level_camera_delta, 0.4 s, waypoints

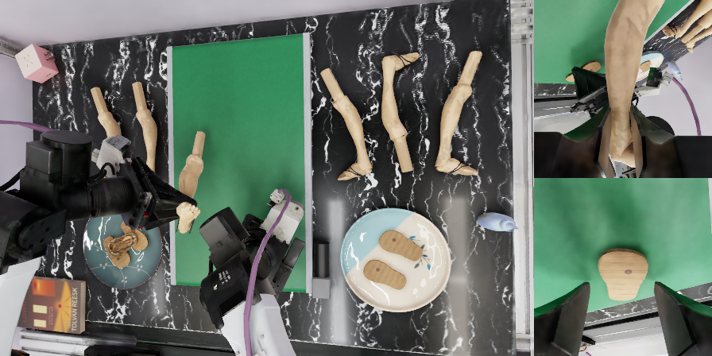R -140 645 -175, 0 100 -1, 90 0 -43, 67. L -249 511 -52, 53 85 6, 58 -41 70, 20. Camera 705, -20 98 -1, 98 20 0

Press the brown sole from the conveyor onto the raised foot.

R504507499500499500499 L500500500500500500480
